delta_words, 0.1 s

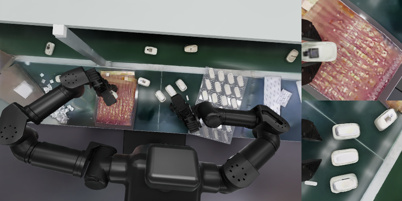R 152 945 -25, -15 95 28, 88 -1 48, 39. L -237 945 42, 6 99 -11, -86 0 -51, 43. Camera 1007, 0 100 -1, 100 0 0

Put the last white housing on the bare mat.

R right 46 down 2 near 28 tipnear 1 cw 5 open 1 L right 67 near 17 tipnear 1 ccw 2 close 11
